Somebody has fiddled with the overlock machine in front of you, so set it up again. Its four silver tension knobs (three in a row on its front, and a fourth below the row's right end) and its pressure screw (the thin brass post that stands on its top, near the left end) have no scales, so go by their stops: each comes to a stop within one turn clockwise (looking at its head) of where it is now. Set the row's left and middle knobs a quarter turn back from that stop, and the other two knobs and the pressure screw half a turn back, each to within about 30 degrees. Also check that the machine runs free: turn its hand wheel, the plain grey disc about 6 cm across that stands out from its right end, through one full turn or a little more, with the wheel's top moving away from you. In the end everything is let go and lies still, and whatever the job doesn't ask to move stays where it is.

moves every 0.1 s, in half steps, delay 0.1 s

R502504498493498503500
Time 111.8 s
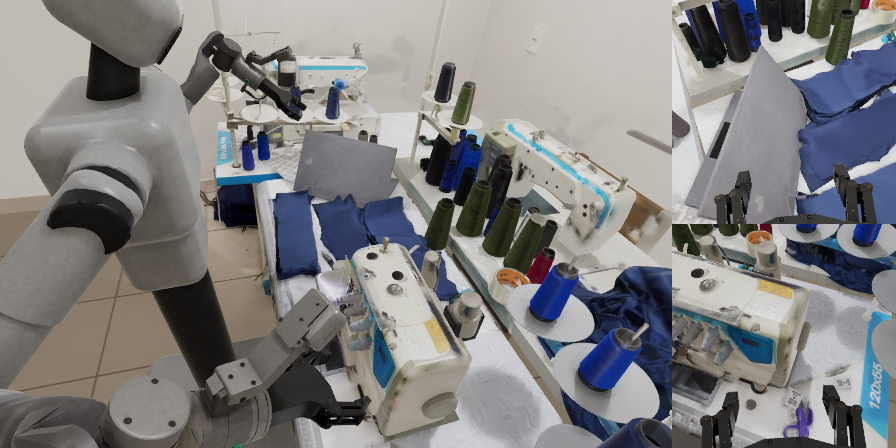C540 R502618311564559549561499421072e388608293 L475621523580559485485496401072e366623497

R505510495487494505500
R516524493469486510500e518430445
R525534489454480513500e534404430
R539554492438466513500
R555564494428456509500
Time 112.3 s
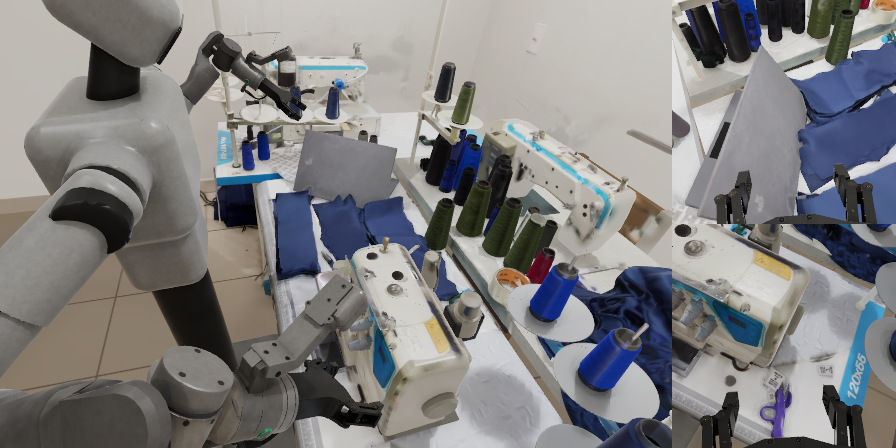C540 R506623309555574538570483431072e393597284 L475621523580559485485496401072e366623497

R563574503431450499500
R567578511434446492500
R564588514443444479500
R566592516450440469500
R554602514464444457500
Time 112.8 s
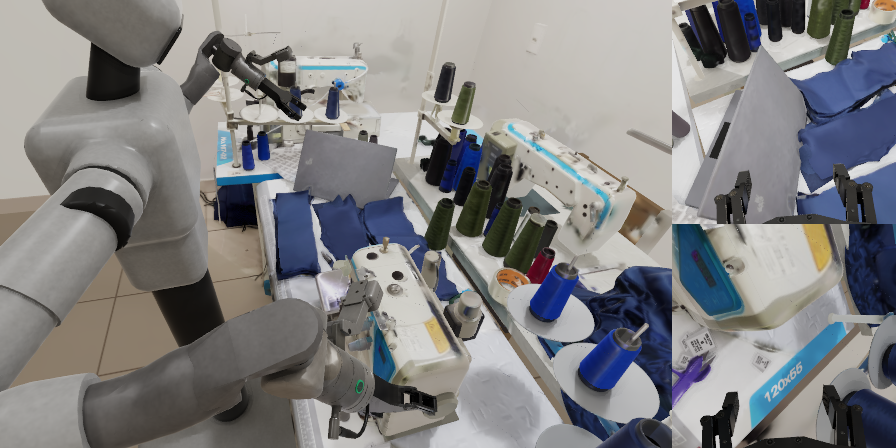C540 R525640310556582513583445489072e413582273 L475621523580559485485496401072e366623497

R548604515477444448500e508512500
R531608509494452441500e512524503
R528590510508462444500
R514566503509472461500
R510554508511478468500
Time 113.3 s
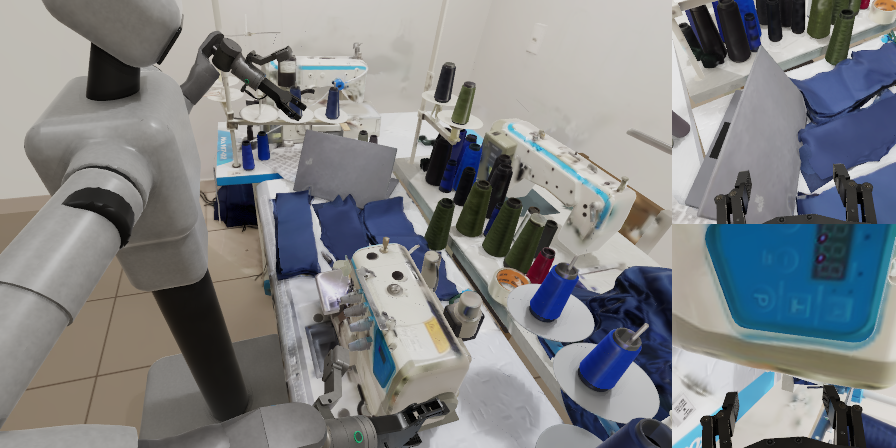C540 R537660314580549533543413524072e420583272 L475621523580559485485496401072e366623497

R513532499513482468500
R520524482512482462500e516588520
R522522494514484466500e483626533
R528524533535484454500
R530520558550478441500
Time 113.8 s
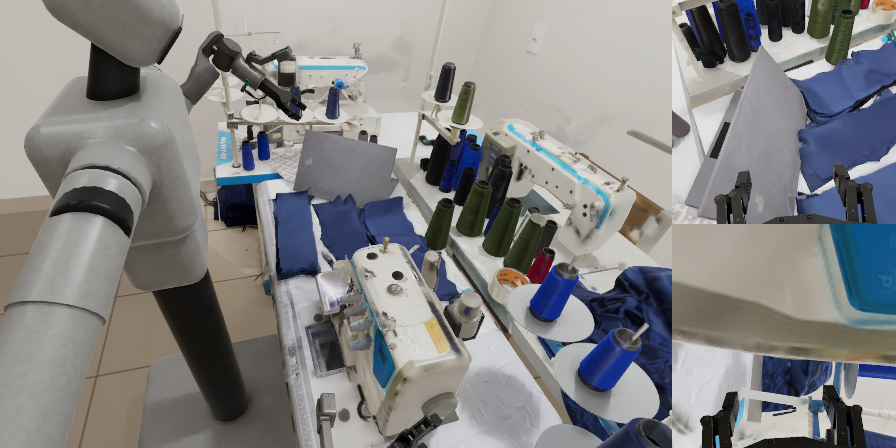C540 R539668315583517553509402517072e429597276 L475621523580559485485496401072e366623497

R540512552535488463500
R552490542518498483500e549560558
R538480525506500493500
R516494510
R506500501
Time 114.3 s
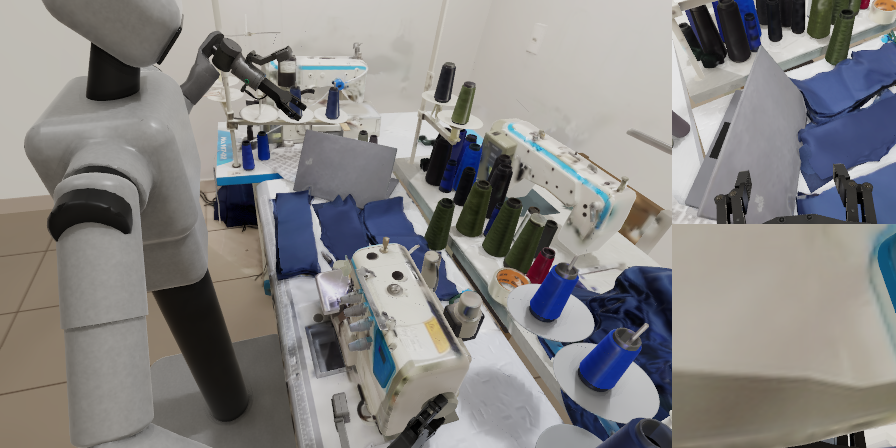C540 R546669324579488560487401497072e437621292 L475621523580559485485496401072e366623497

hold
hold
hold
R502498502502500500494
R500496502502500498494
R499494504499500506488
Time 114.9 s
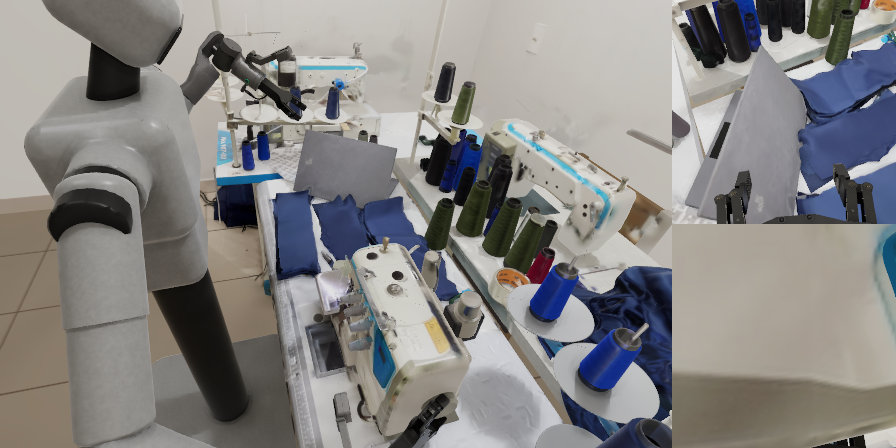C540 R547669325579488560487401497069e437620291 L475621523580559485485496401072e366623497

R497494503497500512488
R495494503492500527488
R495494505490500539488
R495494505488498546494
R497496505487496548494
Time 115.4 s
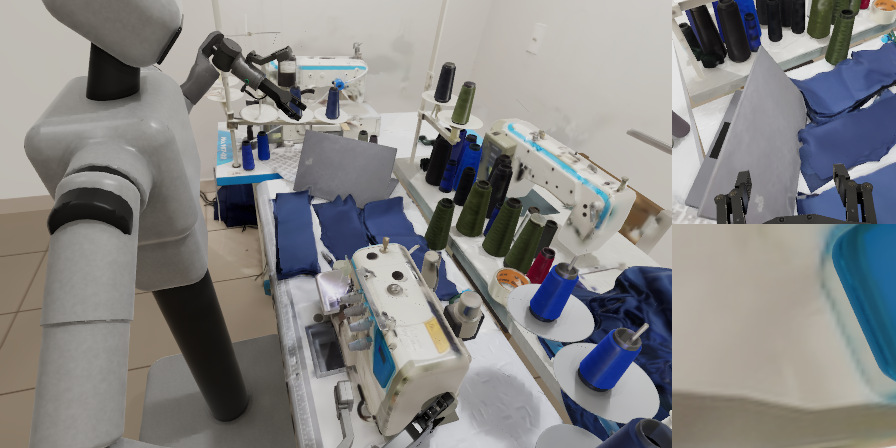C540 R547669325580510559511401502063e433612284 L475621523580559485485496401072e366623497

R499496504487496548494
R502496502487496548504
R503494503487498548500
R504492501487498548500
R506492499485498548500e531484501
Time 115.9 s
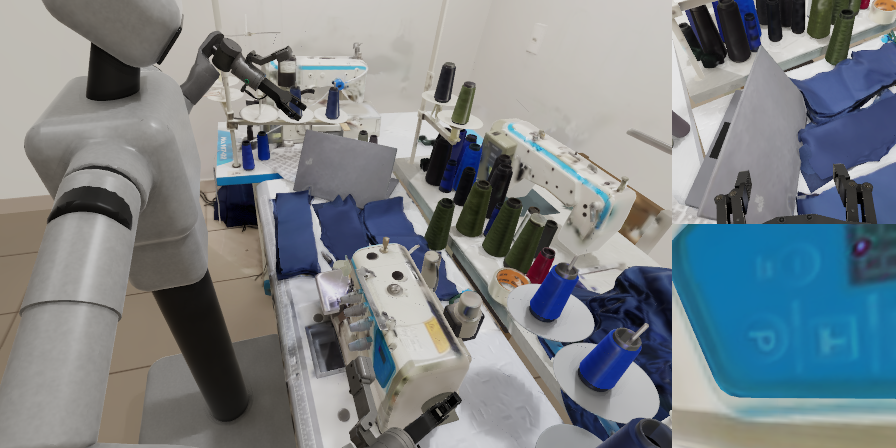C540 R547670325565551556554417512063e437595276 L475621523580559485485496401072e366623497

R510488500485498548500e534510512
R512490503487500548500
R513490505488500546500
R509492504489500543500
R505494503491500541500
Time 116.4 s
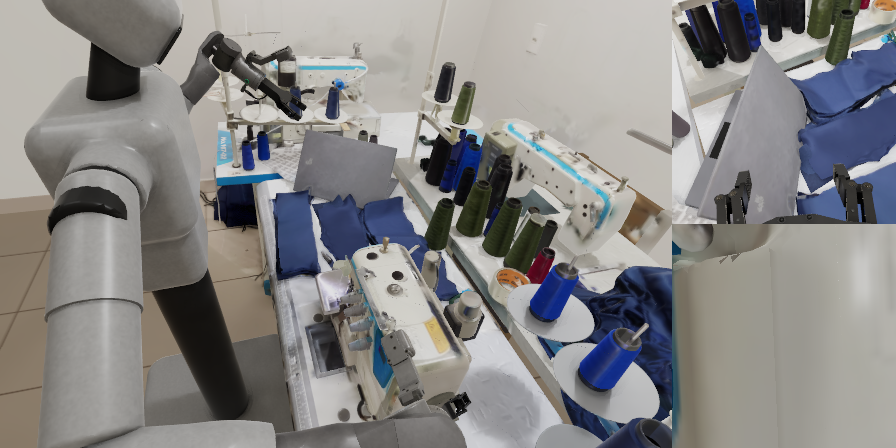C540 R546671325533581548585452522063e447598280 L475621523580559485485496401072e366623497

R504496501494500529500
R500498500496502518500
R498500498498502508514
R497500497500500502510e504480493
R493504496504500491508e483468476
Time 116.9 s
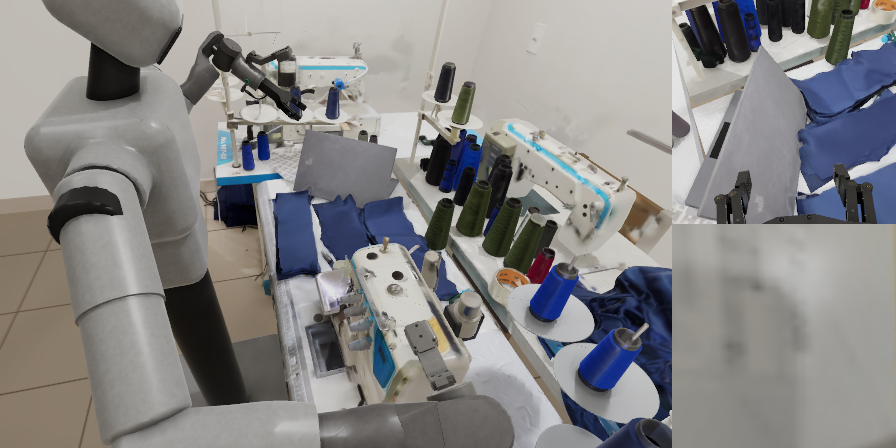C540 R545671325517588544593471523067e455601285 L475621523580559485485496401072e366623497

R488506489504500482500
R483512492506498462500
R486510499512498443500
R480514498513498439500
R482514498513498439500
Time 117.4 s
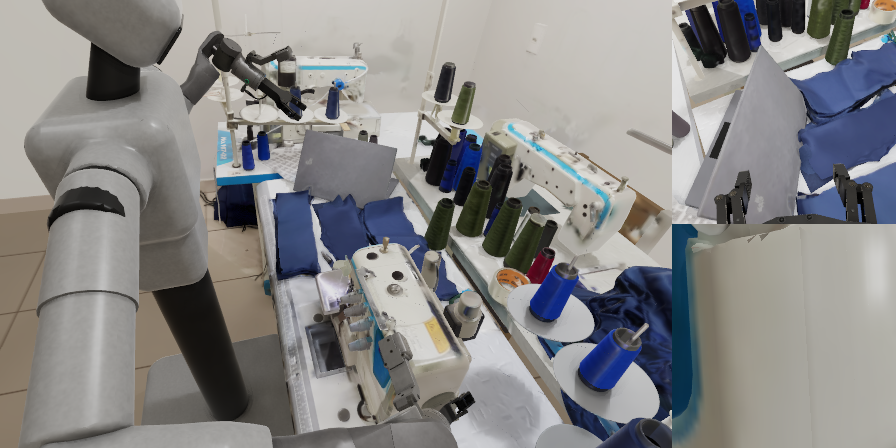C540 R547670324546572551577438518072e445592277 L475621523580559485485496401072e366623497

R486512499516498438500
R490510500516498436500e458560507
R493514496518500438500e454600525
R497510493520504439500
R501504494520504437500
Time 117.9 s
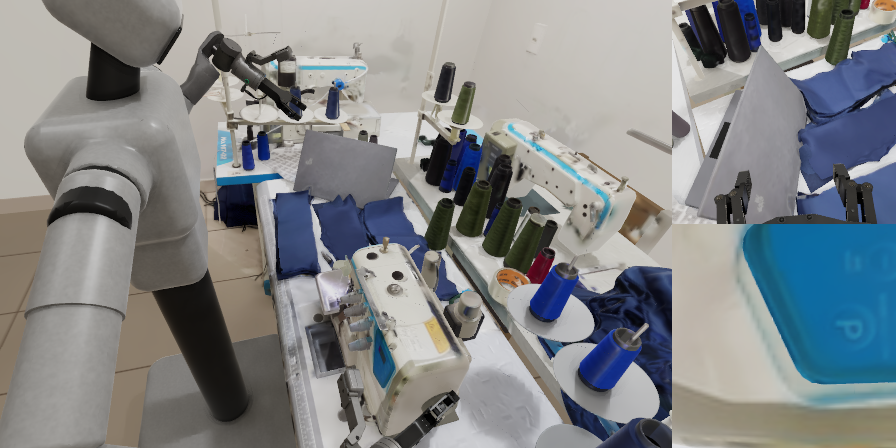C540 R547670325575527560528404508072e437600278 L475621523580559485485496401072e366623497

R504498501518502436500
R506498501514502456500
R506496499510504473500
R504494499503502486494
R500498502501500496494
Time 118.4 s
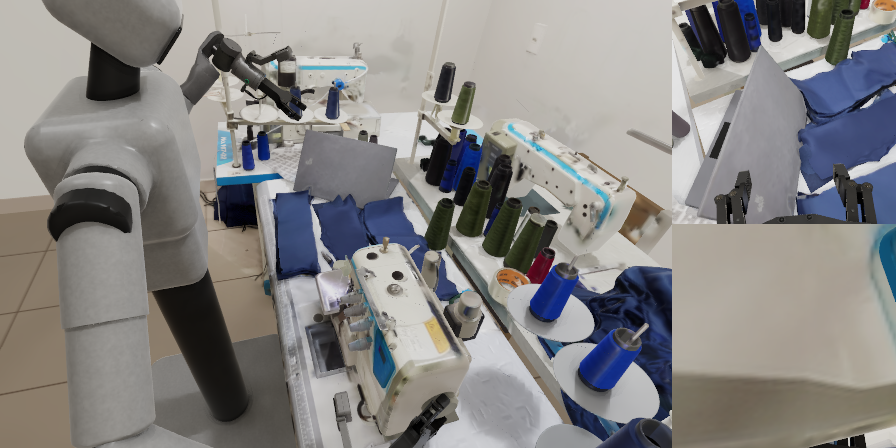C540 R547669325579488560487401497072e438619290 L475621523580559485485496401072e366623497

R498492502499500506488
R496492501497500514488
R495494503492498527488
R495492505490498539494
R497494505488498546494e477426448
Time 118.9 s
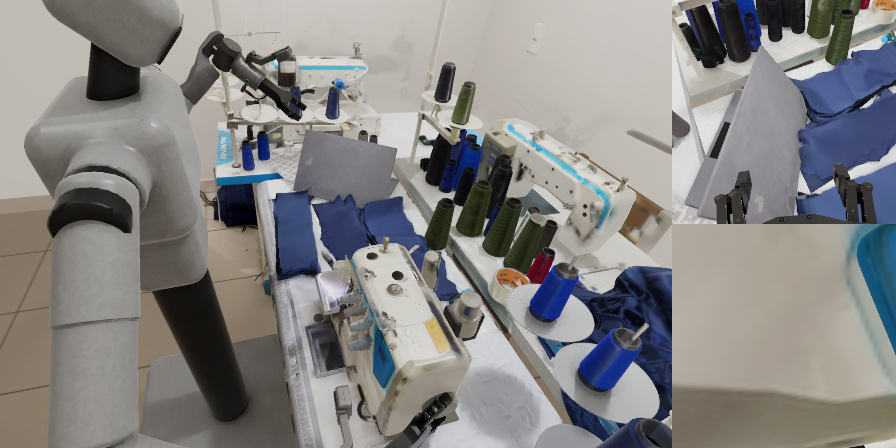C540 R547669325581502559502400500065e435614286 L475621523580559485485496401072e366623497

R497494505487498548494e491428457
R499494504487498548504
R501494504487498548500
R503494503487498548500
R506492501487498548500
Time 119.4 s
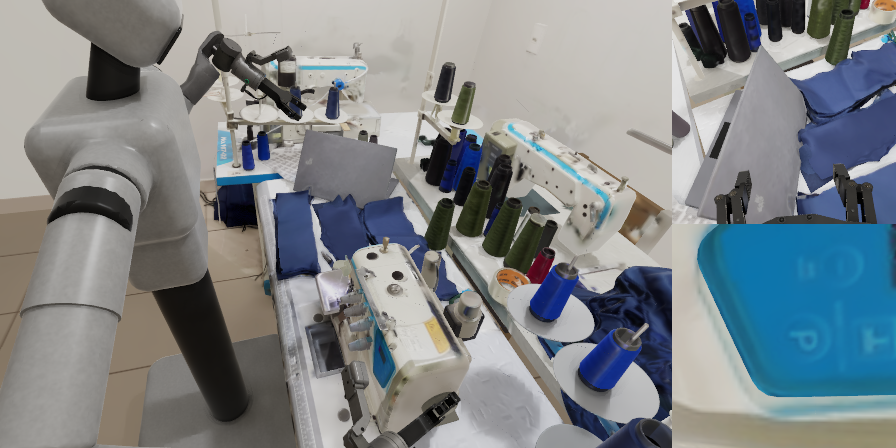C540 R547670325570544557547412510065e436597276 L475621523580559485485496401072e366623497

R508490500487498548500
R512488501486498546500
R512488503486498546500
R513490505488500546500
R511492505491500543500
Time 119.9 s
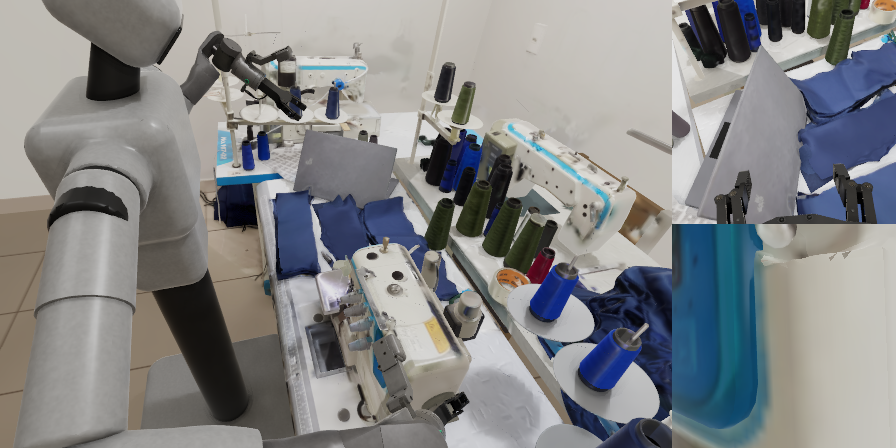C540 R546671325540577550581445521065e445595278 L475621523580559485485496401072e366623497

R507494504491502541500
R504496501494502527500
R502498498496502518500
R498500498498500508514
R497500497500500502508
